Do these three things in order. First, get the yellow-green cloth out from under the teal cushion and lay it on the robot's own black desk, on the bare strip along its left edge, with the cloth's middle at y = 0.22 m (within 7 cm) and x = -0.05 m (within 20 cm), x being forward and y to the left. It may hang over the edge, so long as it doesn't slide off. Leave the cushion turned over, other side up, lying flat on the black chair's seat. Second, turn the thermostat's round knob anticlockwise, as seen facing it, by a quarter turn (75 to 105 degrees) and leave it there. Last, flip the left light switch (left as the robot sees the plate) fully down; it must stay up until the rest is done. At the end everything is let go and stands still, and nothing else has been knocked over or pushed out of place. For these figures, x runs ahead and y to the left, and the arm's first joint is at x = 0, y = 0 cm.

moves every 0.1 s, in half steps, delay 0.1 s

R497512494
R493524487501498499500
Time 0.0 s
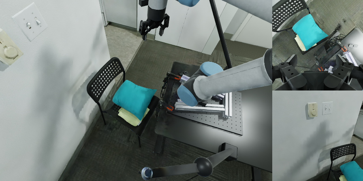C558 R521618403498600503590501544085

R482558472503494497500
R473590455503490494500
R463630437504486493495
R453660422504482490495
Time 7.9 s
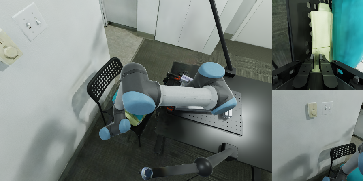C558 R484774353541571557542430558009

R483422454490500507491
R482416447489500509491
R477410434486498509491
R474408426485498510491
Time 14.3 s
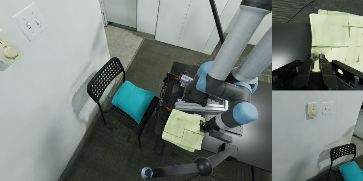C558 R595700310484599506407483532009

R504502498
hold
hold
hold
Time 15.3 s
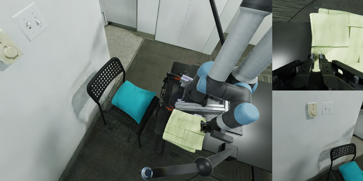C558 R595700310484598506407482532009

R499500499500500500521
R499500499500500500512
hold
hold
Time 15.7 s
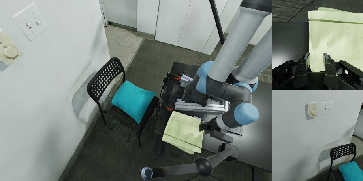C558 R595700310484598506407482532030

hold
hold
hold
hold
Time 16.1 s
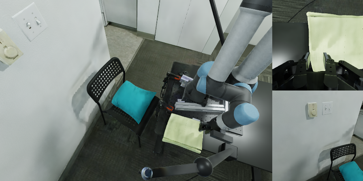C558 R595700310484598506407482532030

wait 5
R500492500
R499484501
R496460502
R494440503
R489412506
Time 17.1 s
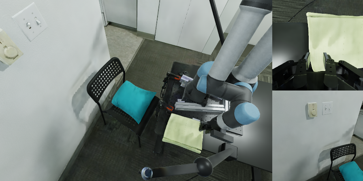C558 R595697310484598506407482532030

R485392507
R459386514499510499505
R434386523497518497505
R393398534496532496514
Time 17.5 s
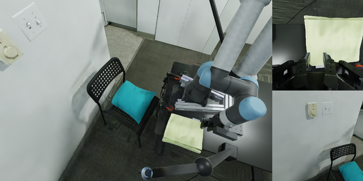C558 R591685311484598506407483533030

R361408545494544494514
R334418553496554493519
R319426557494560492518
R311436560496562493519
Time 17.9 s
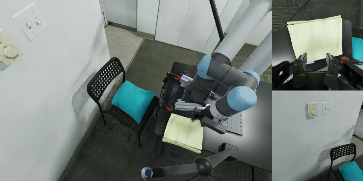C558 R574674316487599507415486550044

R306444562496564493518
R302460563498566496517
R302472563500568497516
R301490565504568498511
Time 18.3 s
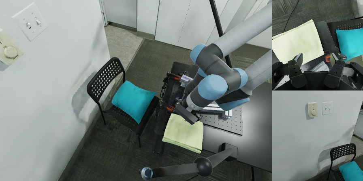C558 R551668323492599509431488572062

R301504565506570500510
R300522566507570501507
R300538566511572503507
R300550566513572504507
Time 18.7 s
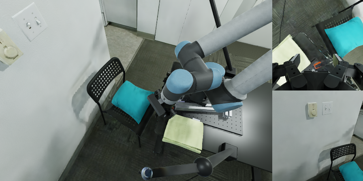C558 R527669330495599513455486588072

R300558566514572505507
R302566566516574504507
R305572566516574504506
R316586566517576502506
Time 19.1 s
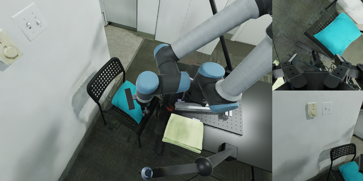C558 R503675338499598520483480597079

R326600567517578502506
R345620565517582500500
R360636566517586500500
R379656564517590497500
